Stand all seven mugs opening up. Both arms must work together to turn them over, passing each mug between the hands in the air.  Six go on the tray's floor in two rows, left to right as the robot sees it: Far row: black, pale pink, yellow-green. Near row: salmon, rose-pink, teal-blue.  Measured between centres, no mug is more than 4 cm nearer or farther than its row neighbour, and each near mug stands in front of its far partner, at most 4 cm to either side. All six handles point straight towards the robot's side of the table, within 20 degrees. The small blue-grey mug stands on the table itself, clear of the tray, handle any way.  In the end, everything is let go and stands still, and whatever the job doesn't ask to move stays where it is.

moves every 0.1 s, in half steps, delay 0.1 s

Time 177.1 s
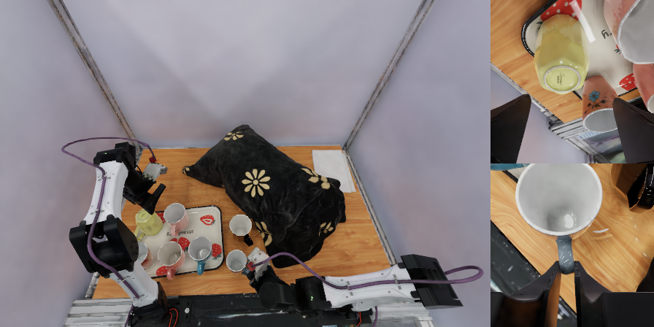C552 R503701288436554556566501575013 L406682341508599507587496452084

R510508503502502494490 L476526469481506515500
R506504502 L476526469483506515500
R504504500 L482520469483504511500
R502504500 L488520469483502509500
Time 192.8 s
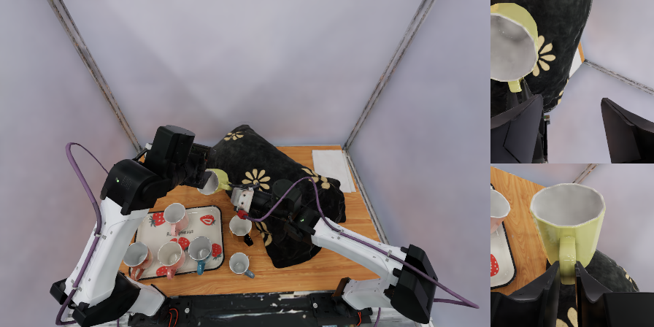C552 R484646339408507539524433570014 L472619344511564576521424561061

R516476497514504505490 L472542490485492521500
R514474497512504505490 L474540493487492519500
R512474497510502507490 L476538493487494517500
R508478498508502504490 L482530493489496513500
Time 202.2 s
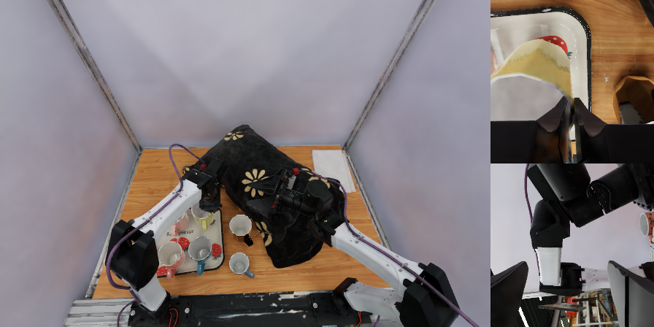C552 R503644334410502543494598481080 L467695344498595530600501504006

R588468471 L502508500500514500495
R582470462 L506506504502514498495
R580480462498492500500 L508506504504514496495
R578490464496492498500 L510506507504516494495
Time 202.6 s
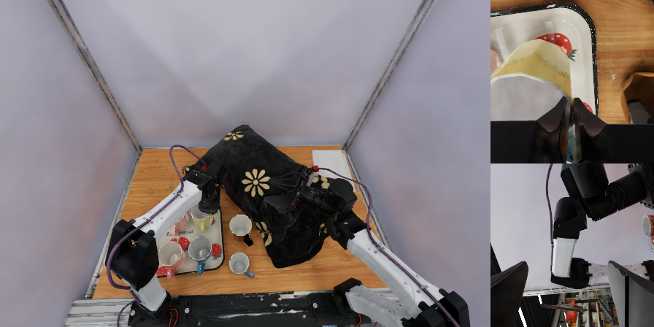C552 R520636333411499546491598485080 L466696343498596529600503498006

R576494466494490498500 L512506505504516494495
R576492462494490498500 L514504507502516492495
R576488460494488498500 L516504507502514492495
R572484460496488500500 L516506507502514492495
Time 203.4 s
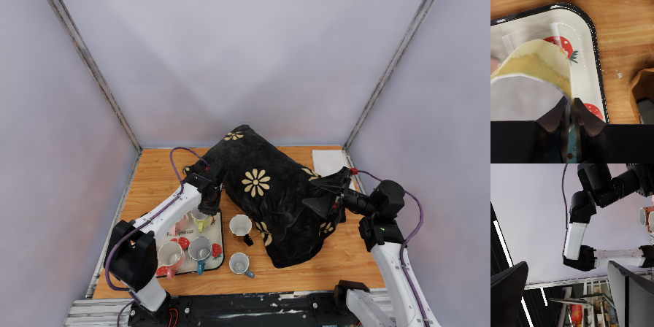C552 R547632329412500548490598482080 L466698342500595530599504489006

R514480465502484500500 L514514507500504492495
R493490474500486500500 L514514507500502492521
R491492479500490500500 L514514507500502492522
R493492486500494500500 L514514507500502492519
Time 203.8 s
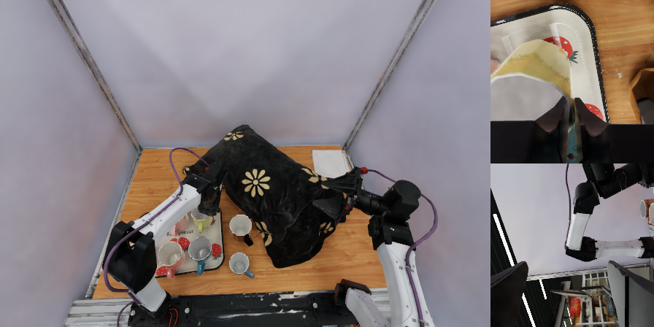C552 R549631327410500544491598482080 L466698343501595531599503488024

R493492490 L512514505498502494500
R494490492 L512512503498502494500
R496490494 L512510503498500494500
R496494496 L512512501496500494500
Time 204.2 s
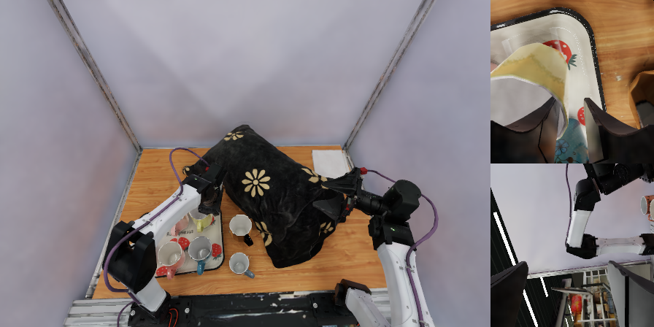C552 R549630326410500543491598482080 L467698343502595532599502488026

R496498498 L508498498496500496514
L506484498496500496514
L504462500496500498510
L502438500
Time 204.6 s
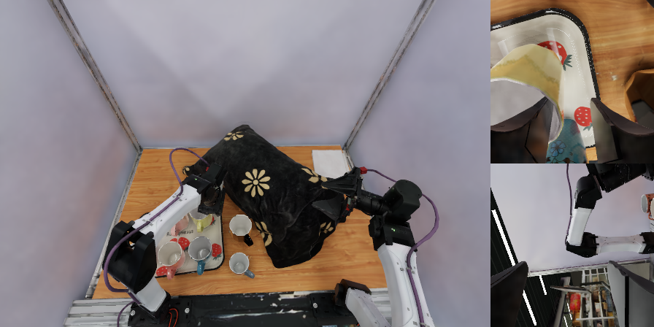C552 R548629325410500543491598482080 L468698343504595531599500487039

L506414502500510500500
L506408496498518500500
L527430475496532504510
L544450460494540504510
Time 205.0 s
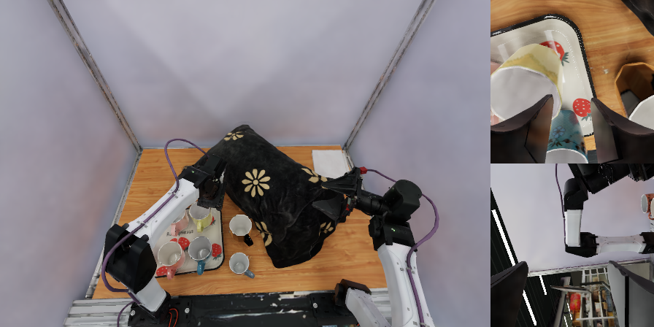C552 R548629325410500543491598482080 L469685345507594534598500482042

L546474458492536506508
L546490460492530504500
L537498474496522502500
L535506478496518502500
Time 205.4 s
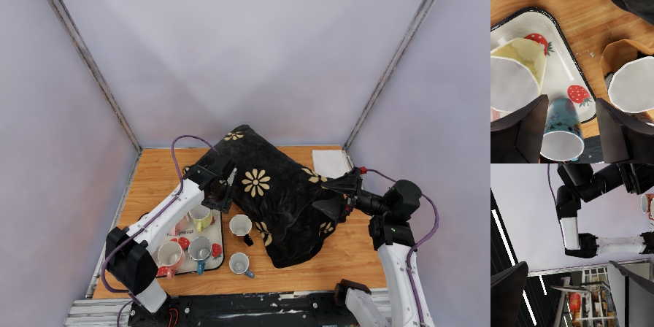C552 R548629325410500543491598482080 L477683339511595530594500466050

L533508482498516502500
L529510486498512502500
L525512489498510502500
L523514491498508502500
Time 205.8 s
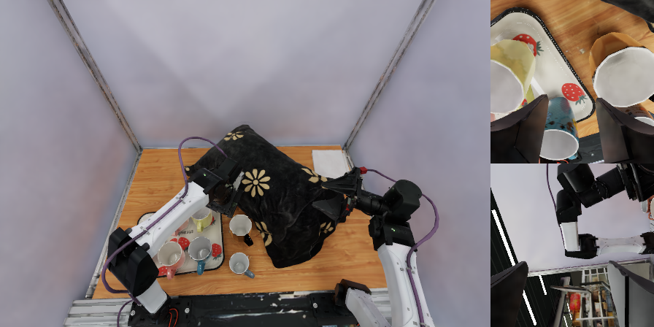C552 R548629325410500543491598482080 L481683337513595530591500459050

L523516491498508504500
L521518491496508504500
L521518491496508504500
L514520495496506504500
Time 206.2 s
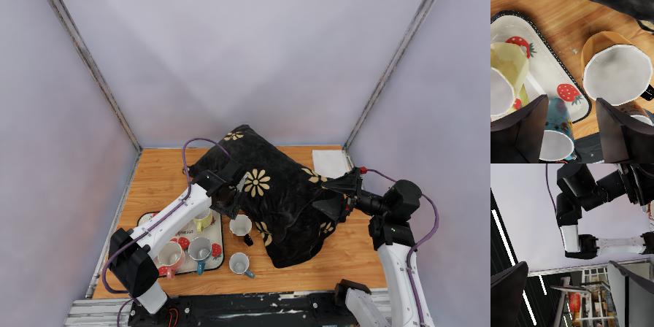C552 R548629325410500543491598482080 L484683335515594530590500456050

L510520499496504504500
L508518498496502504500
L506518498496502504500
L504518498496502504500
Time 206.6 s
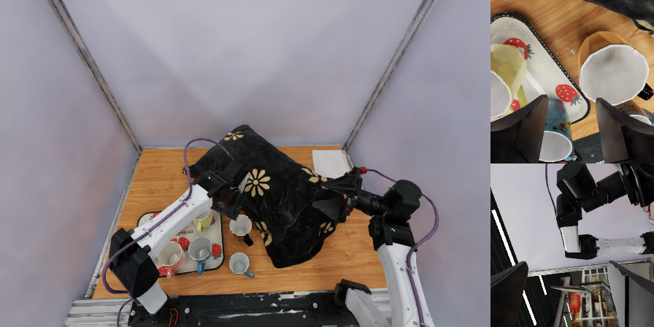C552 R548629325410500543491598482080 L485683335515594530589500455050

L504520498494502504500
L504518498496502504500
L502512498
L502504498
hold
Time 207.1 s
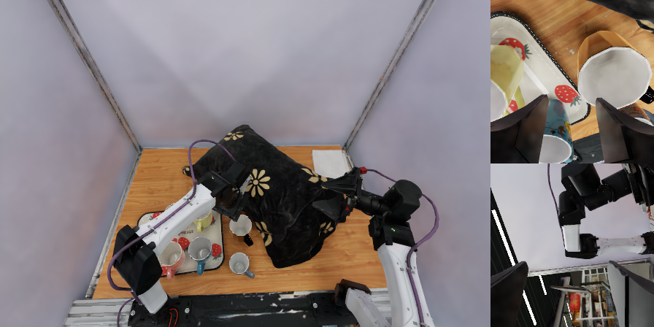C552 R548629325410500543491598482080 L485686335513595527589500455050

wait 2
L506526496
L514554493
L512552493
L514546499
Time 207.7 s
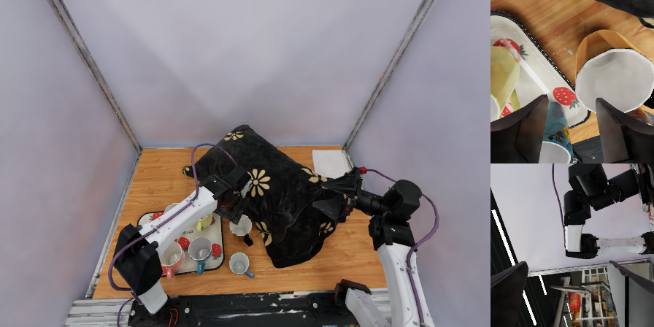C552 R548629325410500543491598482080 L486693332512596525588501453050

L515540511504496494500
L511542511504494496472
L508540508502494498472
L508528508502496496480
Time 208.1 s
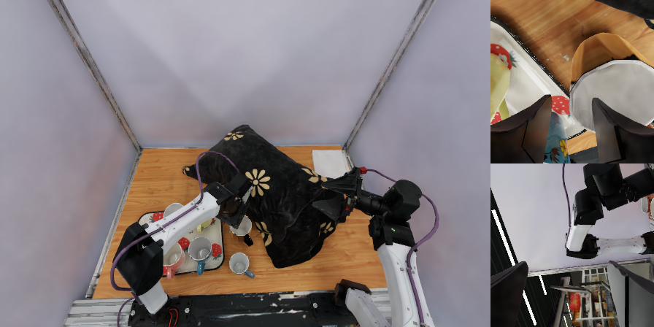C552 R548629325410500543491598482080 L487699333513596526588501452023

L508518508502496496500
L506510506502496498478
L504504504502496498478
L502504502500496500487
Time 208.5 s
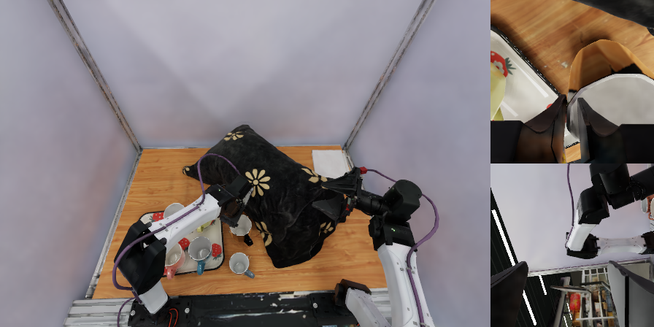C552 R548629325410500543491598482080 L488701333515595527588500453007

L498504502500496500494
L500504502500496500494
L498504502500496500494
L498456502
L500408502
L500360502500504500494
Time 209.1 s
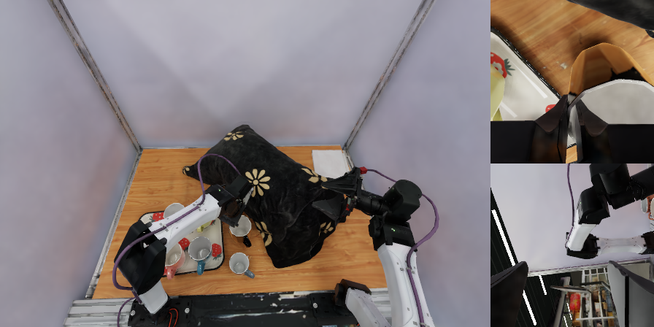C552 R548629325410500543491598482080 L487700333513596525588500453007

L504322506504510498494
L486316503504516496494
L462332490498522502494
L429382484492524506494
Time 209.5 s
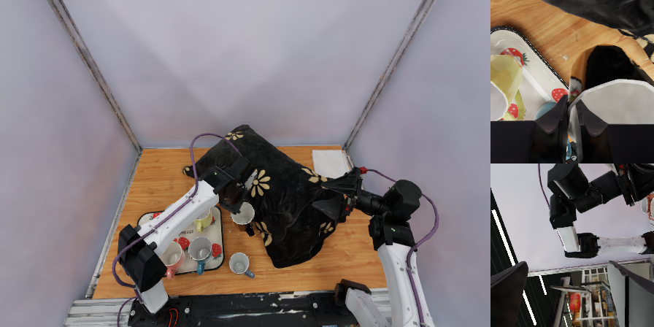C552 R548629325410500543491598482080 L490673337518593531586500449007

L405424485490524507494
L390452488490522505494
L419458486494520502494
L427454488500520496494
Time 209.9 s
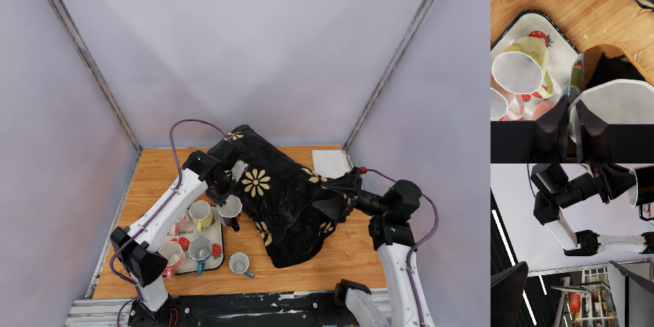C552 R548629325410500543491598482080 L474668338513597522582502443007

L427452488504522492494
L414452491507522488494
L422456490507518490494
L423462488506518492494
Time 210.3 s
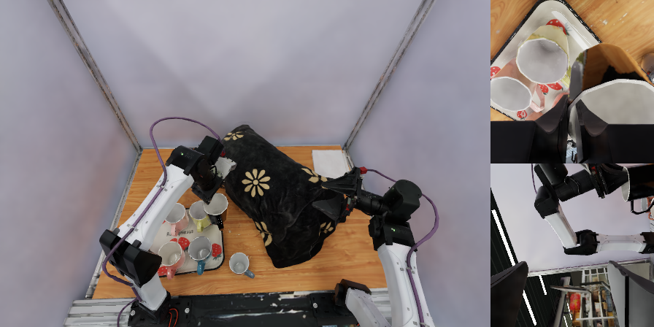C552 R548629325410500543491598482080 L463666340515596522579501439007

L429468488504522492494
L421472488503524490494
L431468488504518492494
L431468488506520492494
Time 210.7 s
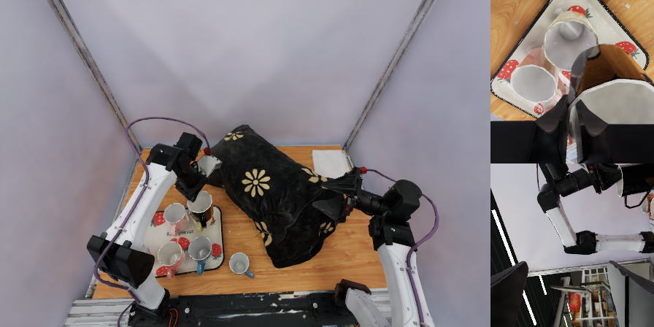C552 R548629325410500543491598482080 L450666342516596521576501435007

L433466484506522492494
L425468484505524490494
L435468482504520492494
L435468484508520492494
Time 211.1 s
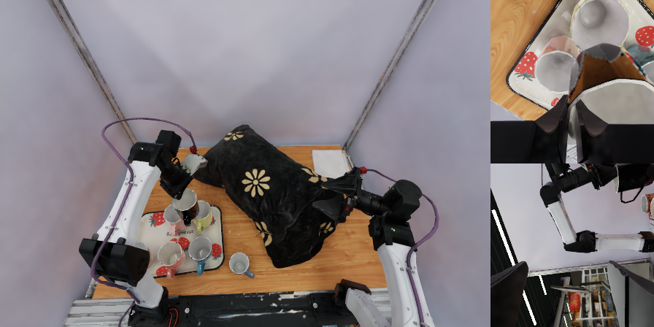C552 R548629325410500543492598482080 L438666343518596520573501432007

L439466489510524493494
L428466492515524491494
L440466491512520493494
L440466495516520495494
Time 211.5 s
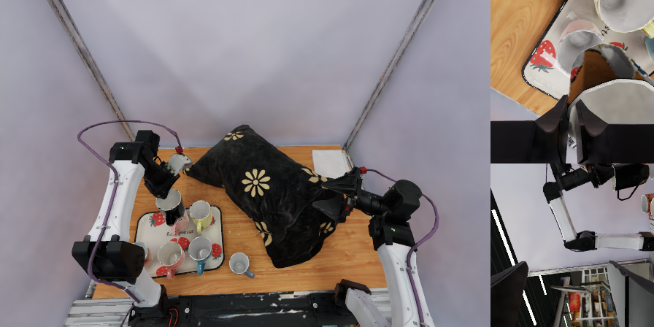C552 R548629325410500543492598482080 L426666344519596521569502428007

L442466497516522497494
L432466500518524497494
L442466501516518497494
L442472505516520499494
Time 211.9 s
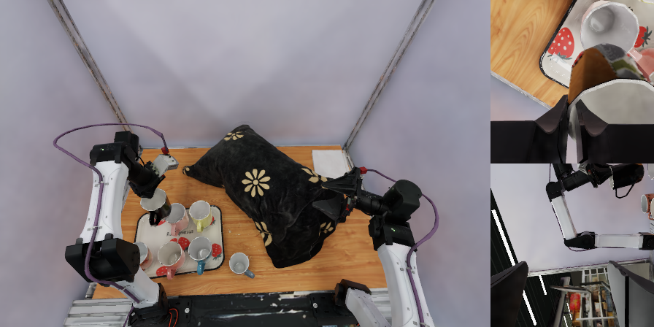C552 R548630325410500543491598482080 L414665344519595524564506424007

L443478509516522499494
L431482510516524499494
L443480509514520499494
L460504506504516496494
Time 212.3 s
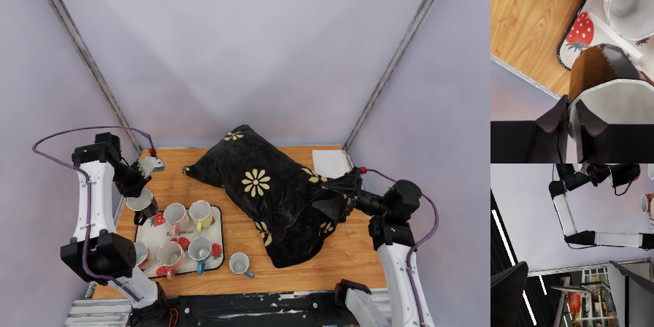C552 R548630325410500543491598482080 L403667346519595526559510420007

L484528503492514492494
L490552501485512487494
L496542500487510487494
L500550494491506487494
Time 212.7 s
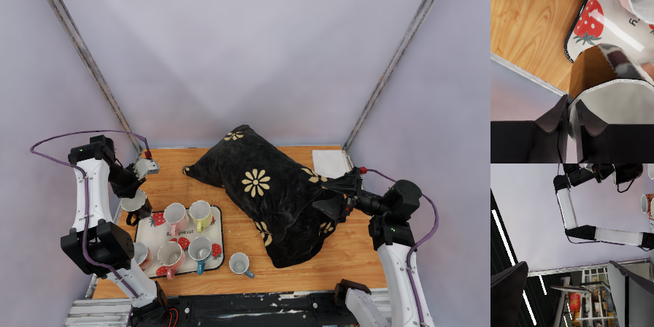C552 R548630325410500543491598482080 L399675347522596518555503417007

L507550490499504490494
L509554490500502492494
L508542494504502492494
L504508502510500497494
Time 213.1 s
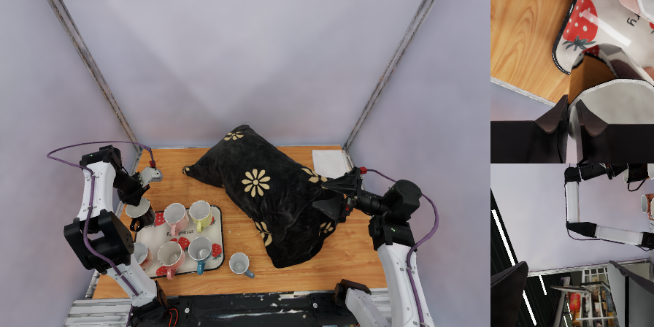C552 R548630325410500543491598482080 L399688346525596511554495416007

L504498506514500497494
L504496502512500497494
L506498496510500495494
L508492494510500495494
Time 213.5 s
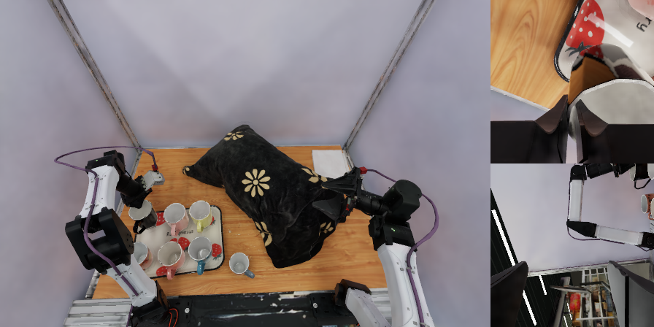C552 R548630325410500543491598482080 L399693347524596512554497416007

L508486496510500495494
L508484496510500495494
L508482496510500497494
L508482494510500495494
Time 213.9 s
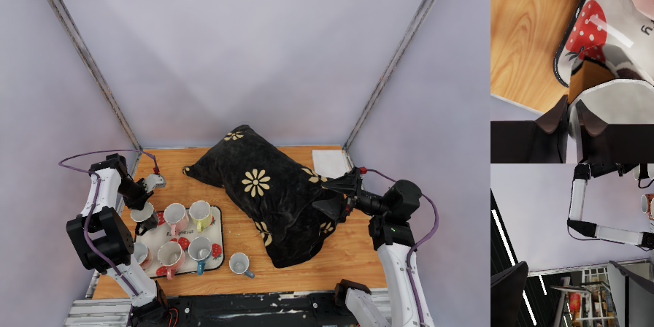C552 R548630325410500543491598482080 L399697347524596513554497416007

L508478492508500494494
L508470494508500494494
L508466494510500495494
L508466492508500494494
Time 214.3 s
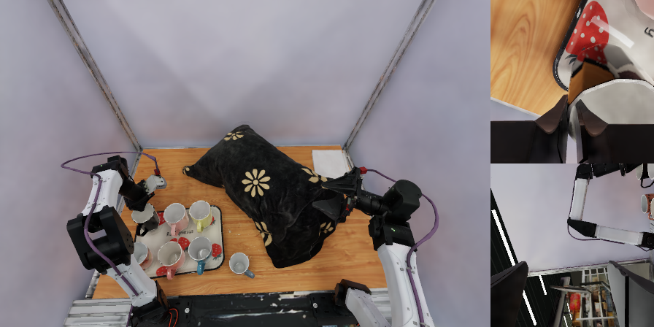C552 R548630325410500543491598482080 L398699347524596513554498416007

L508466492508500494494
L508464492508500494494
L508464492508500494494
L509466490506500494494
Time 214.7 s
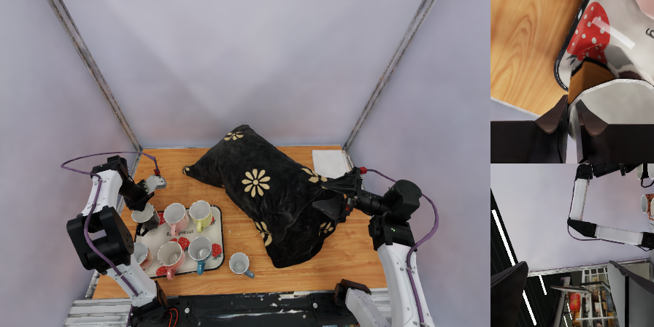C552 R548630325410500543491598482080 L399698347525596515554499416007

L509474490
L508486492
L506498496
hold
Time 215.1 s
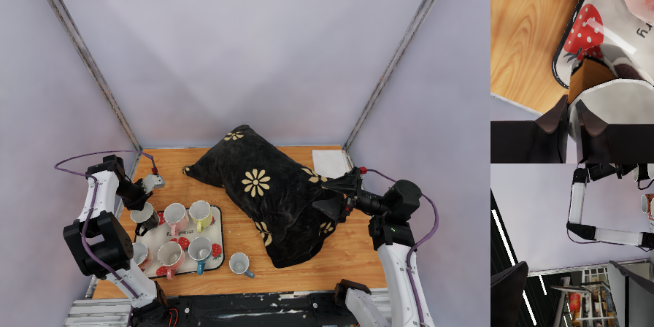C552 R548630325410500543491598482080 L400694345527595516554499416007

L498500506
L498500506
L496500508
L496500506
L498500506
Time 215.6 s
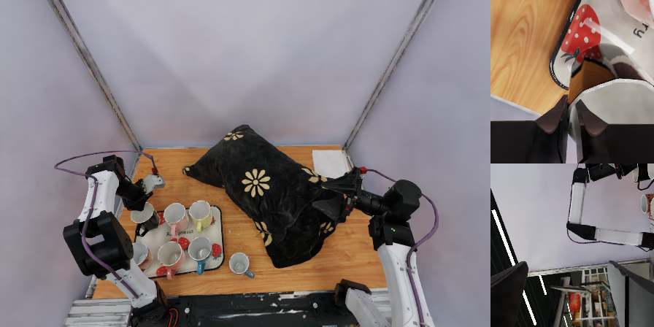C552 R548630325410500543491598482080 L400694346527595517554499416007

L498504504
L498504502
L498504502
L498506502
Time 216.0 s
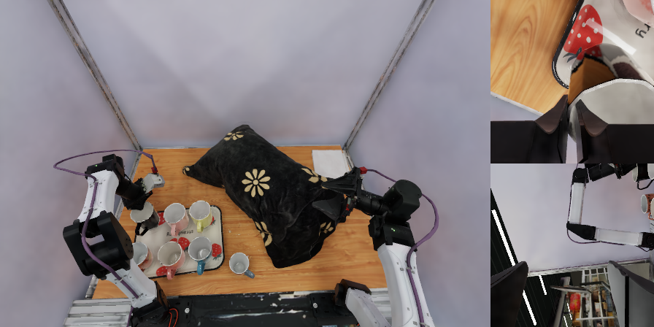C552 R548630325410500543491598482080 L400693346527595517554500416007

L500506500
L500506500
L500504500
hold
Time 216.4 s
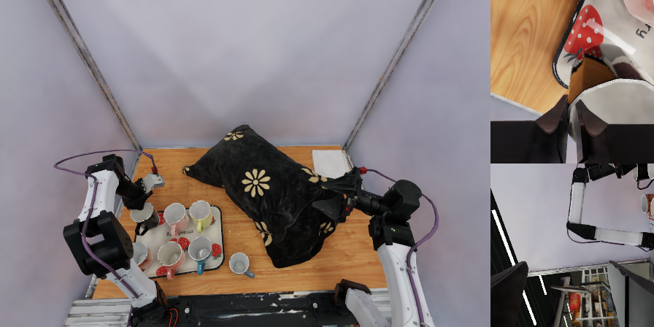C552 R548630325410500543491598482080 L400694346527595516554499416007

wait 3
L500504500
L498506498500498502494
L498510498500496502494
L496514498500494502494
L496518496500492502494
L496522492500490500494
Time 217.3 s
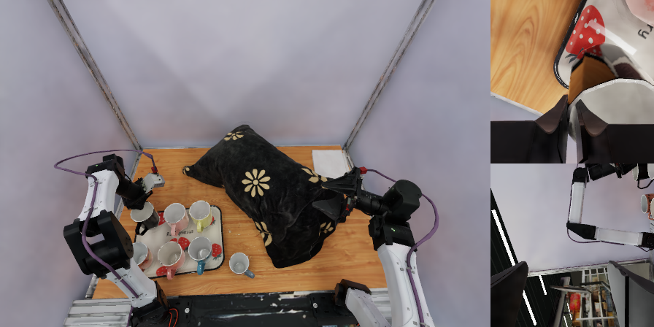C552 R548630325410500543491598482080 L399694347526595518554501416007

L497524488498488500494
L497522488498488500494
L495518490498486502494
L495518490500486502494
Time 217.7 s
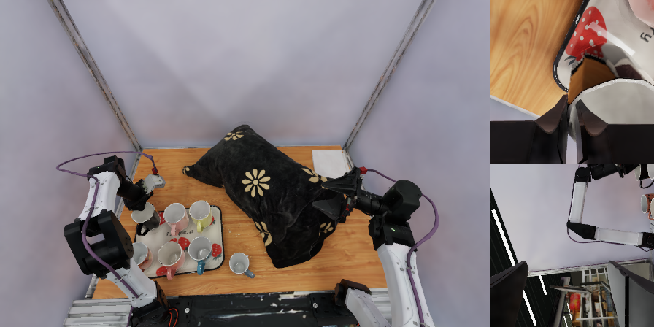C552 R548630325410500543491598482080 L399697347526595518557500418007

L495520488500486502494
L495520486500488502494
L493516488500490502494
L493512490500492502494
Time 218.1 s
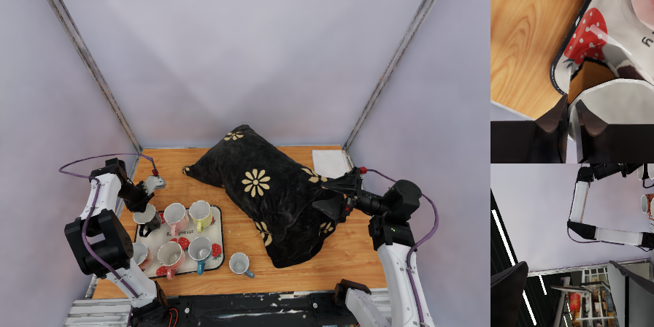C552 R548630325410500543491598482080 L399700346526595518560499420007

L492512492502492502494
L495516490500494502494
L497516488500494502520
L499514486498494502520
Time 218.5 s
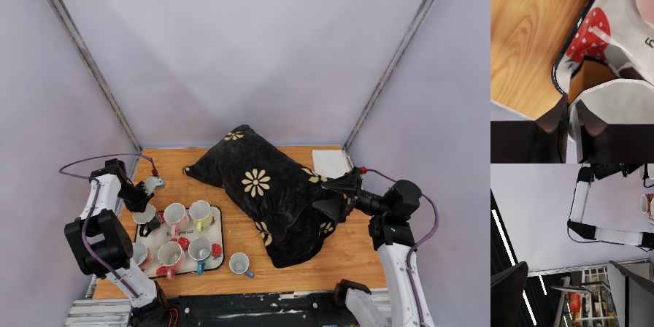C552 R548630325410500543491598482080 L399700347526595518560499420016

L499514486498494502518
L497510488
L497510488
L497510488
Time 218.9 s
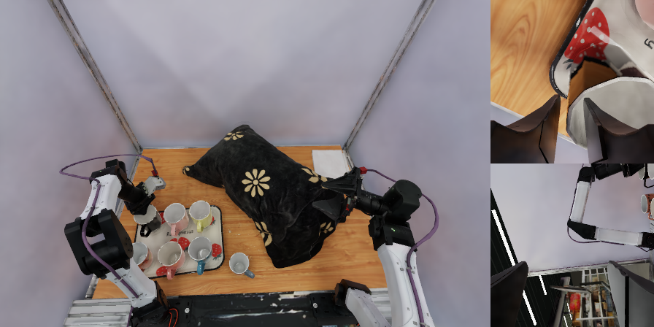C552 R548630325410500543491598482080 L399701346526595518561498421025

L497506490
L494484496502496504515
L494468500502498504515
L496448500502500502510
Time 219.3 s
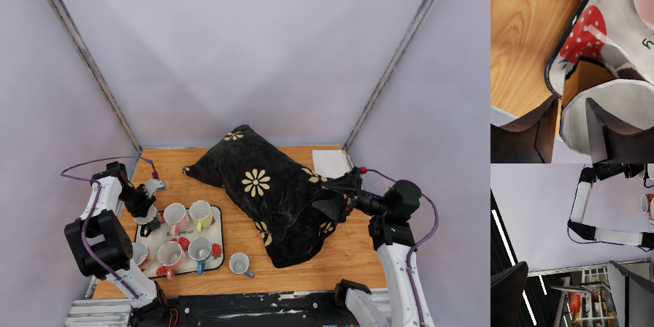C552 R548630325410500543491598482080 L399701345525595519562499422040

L496432502
L498410500508502506500
L502398492513504511500
L522390461523506517540
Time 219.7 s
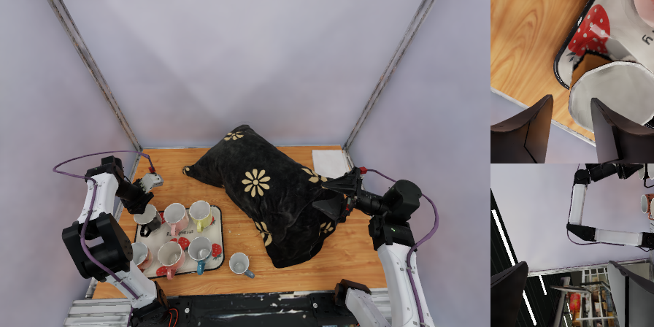C552 R548630325410500543491598482080 L398692346523595523562503422040

L541384438531510522540
L552404425529510522533
L558434423523512517507
L554464433515510515500
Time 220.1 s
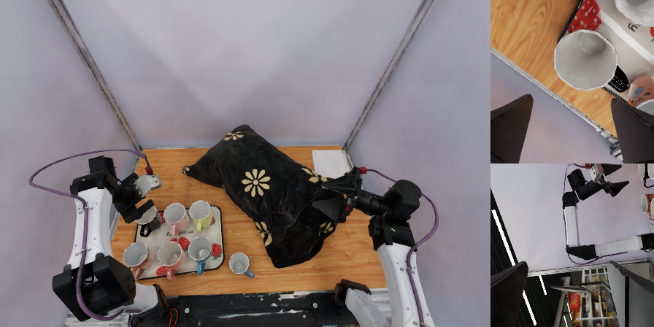C552 R548630325410500543491598482080 L405672335513590541558526423084

L534494456506506508500
L532492458505506510500
L534482456509504511500
L543476444513506513500
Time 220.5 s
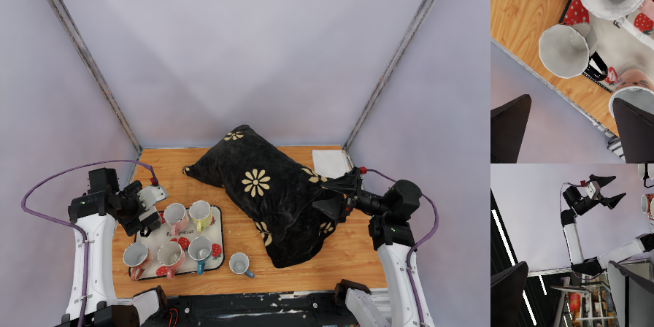C552 R548630325410500543491598482080 L411669326510588546555534423084

L534476458511504511500
L533476454511504511500
L533482452509502511500
L541482442509502513500
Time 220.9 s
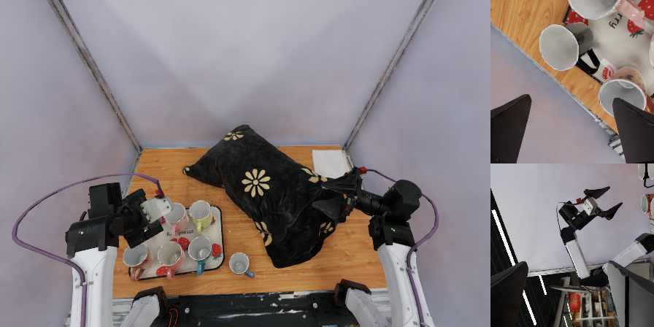C552 R548630325410500543491598482080 L417663318506583556549546426084

L531484454507500510500
L511492475499458480500
L494508494489418447500
L490516507484388421500
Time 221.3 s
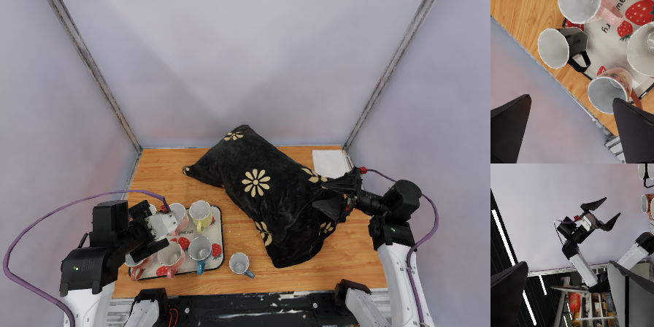C552 R548630325410500543491598482080 L422660310505579561558548434084

L495504512489374409500
L505492514497368404500
L515486515501368400500
L532472494510410428500
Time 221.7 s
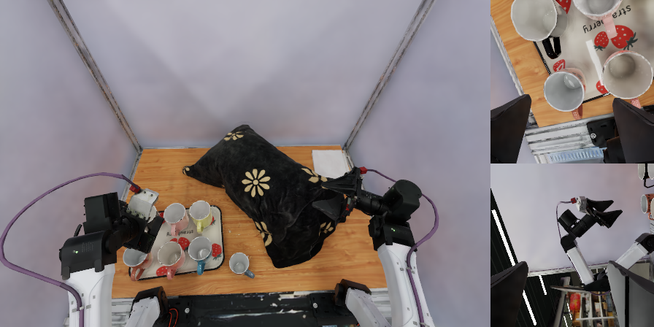C552 R548630325410500543491598482080 L419662310499581559598511486084

L548460473516450459500
L558448459521484485500
L546450460520496497500
L530456466516496503500
